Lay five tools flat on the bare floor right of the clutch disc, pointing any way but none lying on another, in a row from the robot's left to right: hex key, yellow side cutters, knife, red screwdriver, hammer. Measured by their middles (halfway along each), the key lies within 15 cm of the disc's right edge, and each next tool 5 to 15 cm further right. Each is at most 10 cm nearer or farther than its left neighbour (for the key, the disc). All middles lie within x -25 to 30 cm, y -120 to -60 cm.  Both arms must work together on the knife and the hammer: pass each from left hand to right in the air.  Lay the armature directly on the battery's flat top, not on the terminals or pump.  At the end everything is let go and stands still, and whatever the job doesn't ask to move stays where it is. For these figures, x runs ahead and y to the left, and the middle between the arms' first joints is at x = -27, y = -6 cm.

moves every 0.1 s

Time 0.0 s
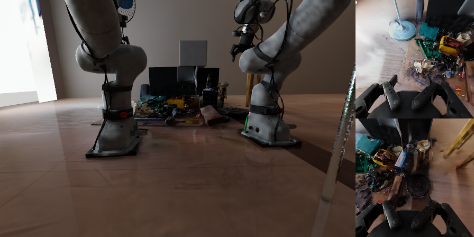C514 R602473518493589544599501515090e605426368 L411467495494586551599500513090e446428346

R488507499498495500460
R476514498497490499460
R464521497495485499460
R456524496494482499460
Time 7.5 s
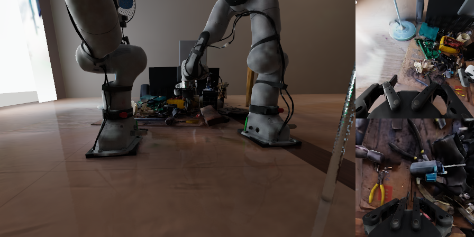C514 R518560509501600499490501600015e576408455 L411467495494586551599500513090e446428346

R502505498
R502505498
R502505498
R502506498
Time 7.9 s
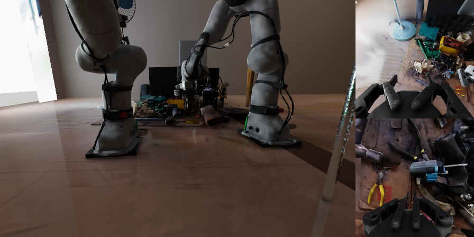C514 R518560509501600499490501600015e575408456 L411467495494586551599500513090e446428346

R502506498
R502506498
R502505498
R502505498
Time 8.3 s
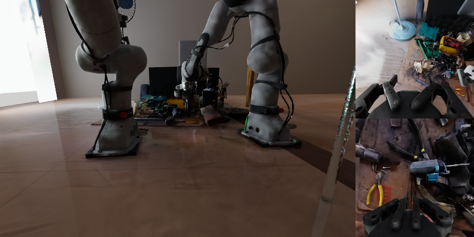C514 R518562509501600499490501600015e575409456 L411467495494586551599500513090e446428346

R502505498
R501505498
R501506498
R501506498
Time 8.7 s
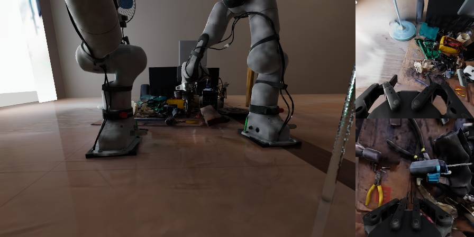C514 R518562509501600499490501600015e574409457 L411467495494586551599500513090e446428346

R502506499
R502506499
R501505499
R501505499
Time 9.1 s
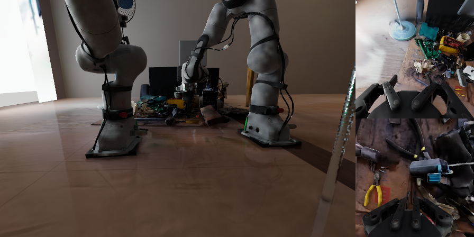C514 R518563509500600499490501600015e574409458 L411467495494586551599500513090e446428346

R501506499
R501507499
R501508498
R500500500
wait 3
R500500500500500500485
R500500500500500500485
R500500500500500500486
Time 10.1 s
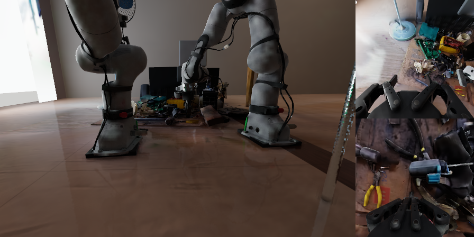C514 R518563510500600500490500600003e574409457 L411467495494586551599500513090e446428346

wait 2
R500500500
R501482499
R501465499
R507443499500506500498
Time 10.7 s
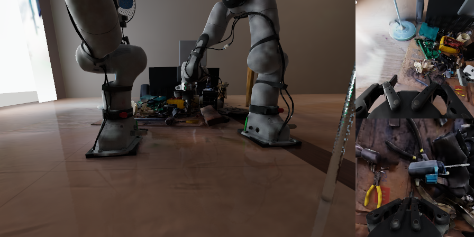C514 R517562510500600500490500600003e574409457 L411467495494586551599500513090e446428346

R513424498500511500498
R528420498499516501498
R542423498499519501498
R552443497499518502498
